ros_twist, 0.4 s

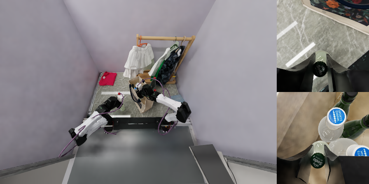R 260 -5 176, 46 68 -57, 83 -56 1, 26. L 169 169 151, 62 -49 -61, -62 -78 0, 25. Camera -171 11 957, 51 -2 -86, -1 -100 2

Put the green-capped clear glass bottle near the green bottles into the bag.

right_twist: {linear: {x: 0.003, y: 0.003, z: -0.030}, angular: {x: 0.02, y: -0.01, z: 0.00}}
right_gripper: {position: 0.000}
left_twist: {linear: {x: 0.000, y: 0.000, z: 0.000}, angular: {x: 0.00, y: 0.00, z: 0.00}}
left_gripper: {position: 0.000}
